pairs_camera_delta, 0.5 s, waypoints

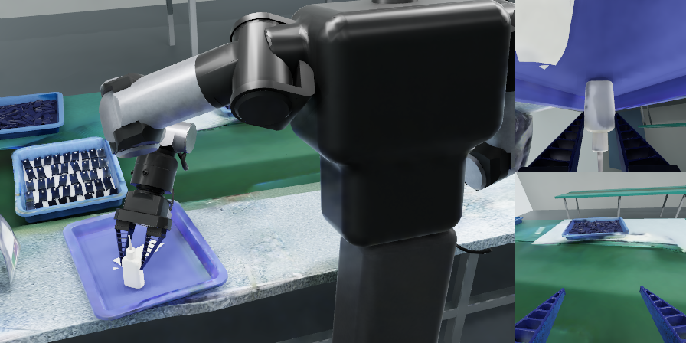R 253 -143 1732, -43 -20 88, 90 -20 39, 103. L -256 189 1316, -19 97 -14, 95 15 -26, 41. Camera 888, 0 -86 -50

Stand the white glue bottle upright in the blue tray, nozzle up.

L: position x=-1 y=+3 z=+2 rotation rx=+0.1 ry=-0.2 rz=+0.3 grip=-41
